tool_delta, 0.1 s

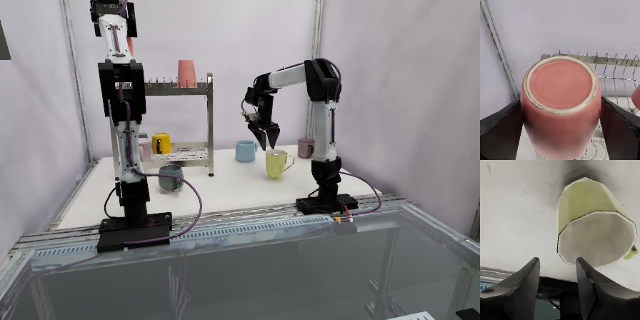R 108 324 1152, -5 99 14, 85 -3 52, 38. L -408 -93 1086, -25 -7 97, 97 1 25, 71. Camera 469, 0 31 95, 100 0 0

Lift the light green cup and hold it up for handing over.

R501499527501502501501 L493504554501509500460
